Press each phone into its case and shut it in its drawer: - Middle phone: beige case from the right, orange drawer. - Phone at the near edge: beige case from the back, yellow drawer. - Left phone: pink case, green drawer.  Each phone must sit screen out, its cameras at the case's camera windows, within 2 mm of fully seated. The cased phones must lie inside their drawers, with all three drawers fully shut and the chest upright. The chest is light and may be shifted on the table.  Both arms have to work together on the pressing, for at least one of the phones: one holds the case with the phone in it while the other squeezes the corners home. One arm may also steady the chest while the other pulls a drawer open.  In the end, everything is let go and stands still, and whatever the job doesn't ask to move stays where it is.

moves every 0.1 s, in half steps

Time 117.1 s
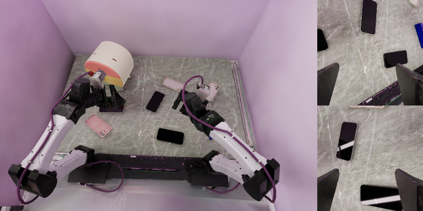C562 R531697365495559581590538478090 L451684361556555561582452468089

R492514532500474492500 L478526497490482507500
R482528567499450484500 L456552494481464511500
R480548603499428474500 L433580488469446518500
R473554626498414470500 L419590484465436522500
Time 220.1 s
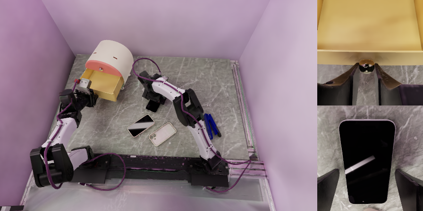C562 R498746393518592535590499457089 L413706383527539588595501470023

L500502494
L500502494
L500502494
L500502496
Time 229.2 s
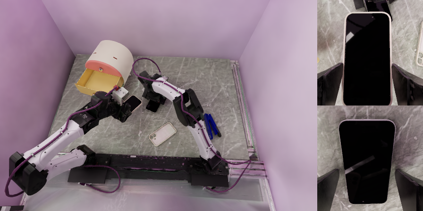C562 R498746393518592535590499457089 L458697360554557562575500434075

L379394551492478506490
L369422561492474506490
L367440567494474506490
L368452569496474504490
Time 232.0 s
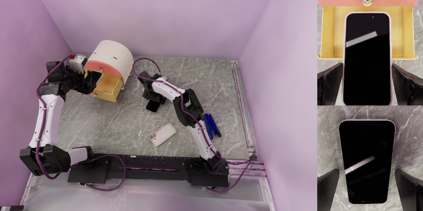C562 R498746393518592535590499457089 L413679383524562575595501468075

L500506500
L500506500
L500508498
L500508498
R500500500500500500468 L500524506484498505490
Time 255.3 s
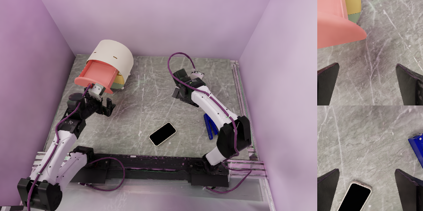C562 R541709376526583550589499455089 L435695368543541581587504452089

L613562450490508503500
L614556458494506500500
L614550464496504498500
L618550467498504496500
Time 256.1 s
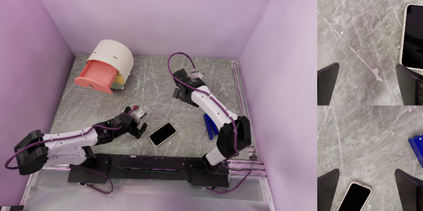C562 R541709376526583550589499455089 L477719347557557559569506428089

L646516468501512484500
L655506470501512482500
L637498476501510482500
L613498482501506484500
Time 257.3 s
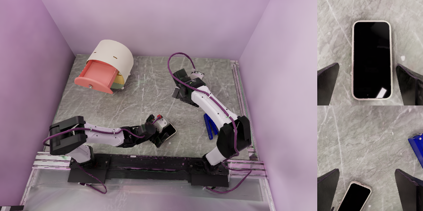C562 R541710376526583550589499455089 L506727338566557549558503419089

L508490504
L502496500
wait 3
L508516500
L518532501502498500500
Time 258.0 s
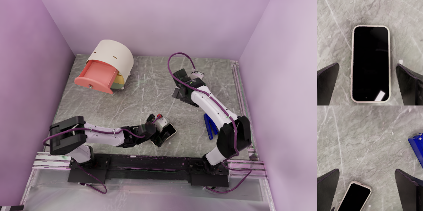C562 R541710376526583550589499455089 L507726338567555550559502420089

L518540501
L514544499500498502500
L508530502
L506522504
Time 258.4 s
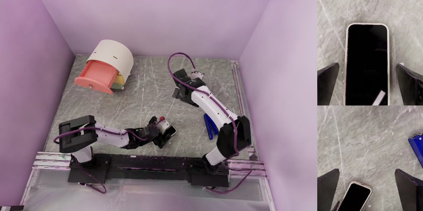C562 R541710376526583550589499455089 L509732338566556551560502420089

L502528502
L496536500
L492532498
L488526499
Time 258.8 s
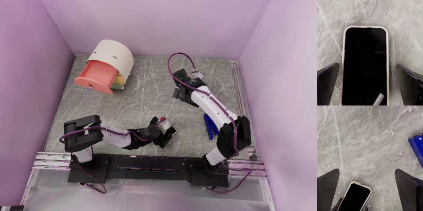C562 R541710376526583550589499455089 L511733339567554551560502420089

L484522497
L482524495498500506500
L480526495498500508500
L480526495498500508500
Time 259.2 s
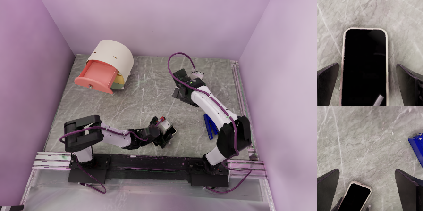C562 R541710376526583550589499455089 L511733339568553551560501420089

L482526495498500508500
L486520497498500506500
L492510498
hold
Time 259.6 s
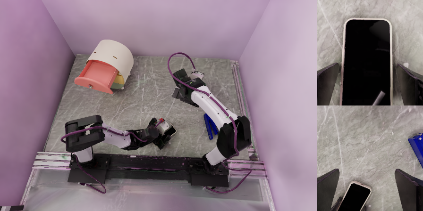C562 R541710376526583550589499455089 L509737338566556551560503420089

hold
hold
L502498500500500500468
L500498500500500500468
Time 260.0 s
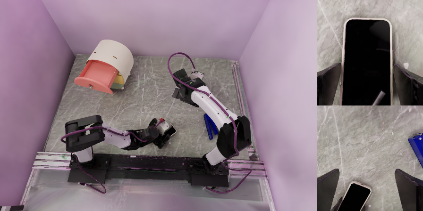C562 R541710376526583550589499455089 L509737338566556551560503420081

L502498500500500500476
L500498502500500500483
L500498500500500500483
L500498500500500500483
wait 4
L498470500500500502490
L494440498498500504490
L470408510498496504490
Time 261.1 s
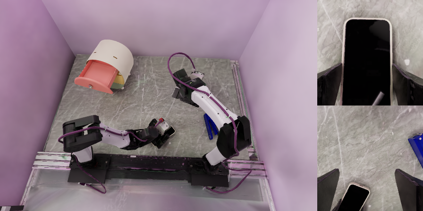C562 R541710376526583550589499455089 L507735337563559550560504420075

L459378524498492502490
L438358543498486496490
L417356561496482498490
L397364564494480500490
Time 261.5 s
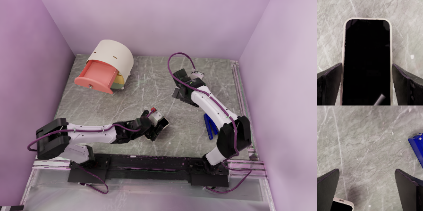C562 R541710376526583550589499455089 L498719342560559554565503424075

L391372558492482504490
L391376554492486506490
L391378550492488506490
L387382552492488506490
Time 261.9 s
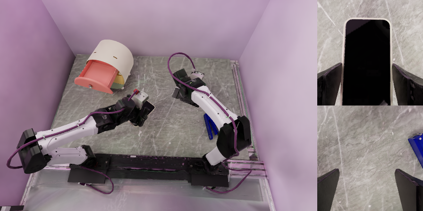C562 R541710376526583550589499455089 L480700354551561561576501435075

L383384550494488504490
L381390551494490504490
L381392551494490504490
L381398553494492502490
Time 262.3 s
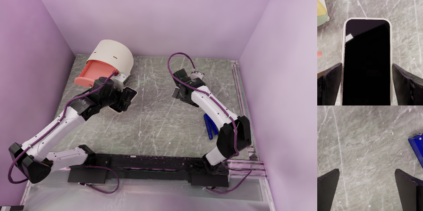C562 R541710376526583550589499455089 L456683366538565566586501450075

L381402555494492502490
L381416561494492502490
L381426563492494504490
L383430560492494502490
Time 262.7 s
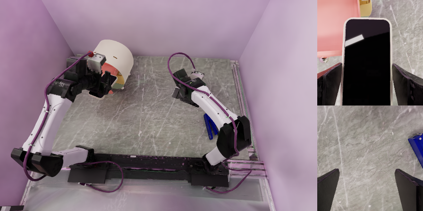C562 R541710376526583550589499455089 L435671376528567569593501462075

L383428562494494502490
L403436555498496502490
L421442548502498500490
L461462526502506498490
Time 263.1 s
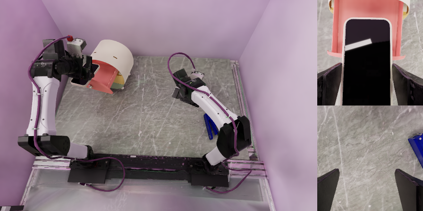C562 R541710376526583550589499455089 L414663387517571568597502474075

L491472513504510498490
L510480503506514498490
L514480503508512496490
L512476507510512495490
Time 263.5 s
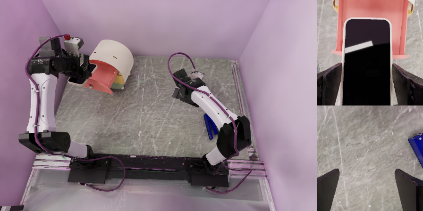C562 R541710376526583550589499455089 L412663386517572567597501474075

L512476507510512495490
L510476507510510497490
L504482508508506500490
L500490506
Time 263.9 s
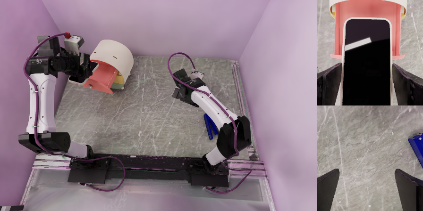C562 R541710376526583550589499455089 L414660387521570568595501469075

L498496504
L496496504
L496498504
L496498504
L498498504
L498498504
L498500504
hold
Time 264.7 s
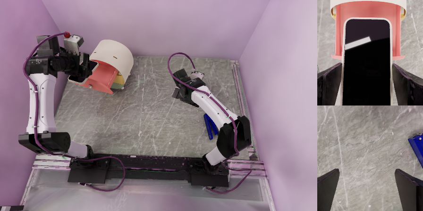C562 R541710376526583550589499455089 L414659387522569569595501469075

hold
hold
hold
hold
L500522508486498503490
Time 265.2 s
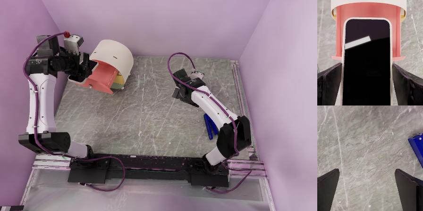C562 R541710376526583550589499455089 L414659388522569569595501469075

L503540516476498507490
L505556522466498510490
L507568518460498510490
L511566509460498510490
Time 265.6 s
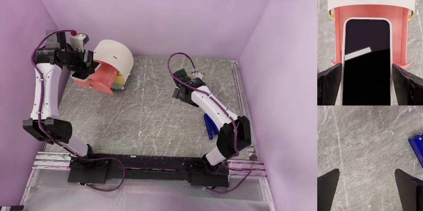C562 R541710376526583550589499455089 L414667395519577560595501469075

L508558508464498510490
L511546511474498509490
L513538517482498507490
L515532519488496505490
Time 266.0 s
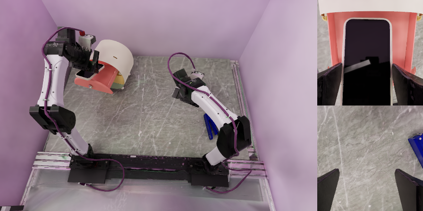C562 R541710376526583550589499455089 L416675400517584552595501468075

L515528523492496502490
L515522525494496500490
L516518529
L516516529500496500490
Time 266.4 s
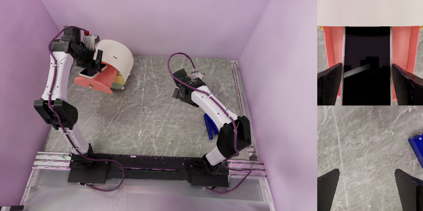C562 R541710376526583550589499455089 L417679405517585550595500468075

L516514529
L513510517
L511508511
L508504502
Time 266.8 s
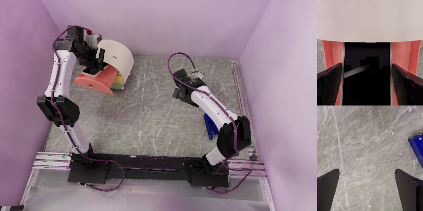C562 R541710376526583550589499455089 L418681409517584551595500468075

L506498496
L506500498504496500490
L506502500510496497490
L506508500516498495490
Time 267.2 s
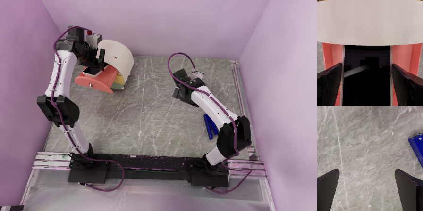C562 R541710376526583550589499455089 L419683410517584552595500468075

L506508494520498495490
L508492494530498492490
L512484497536500490490
L510488493533500488490
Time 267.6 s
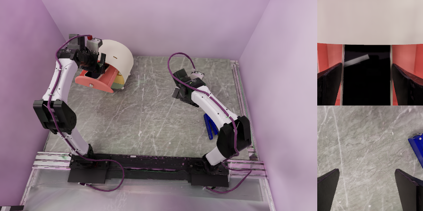C562 R541710376526583550589499455089 L419686409517579558595502468075

L508494492531498486490
L506490494523498489490
L506486496518498491490
L506484498510498493490
